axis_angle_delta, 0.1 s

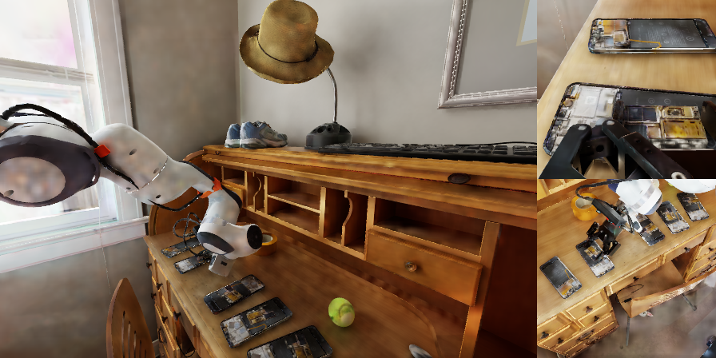R 688 36 190, 4 87 -50, 100 -5 0, 69. Camera 232 -642 638, 78 60 -19, 61 -79 0

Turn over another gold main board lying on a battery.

position: -0.2 0.0 1.5; rotation: -0.93 0.34 0.12 1.2; gripper: 2.8
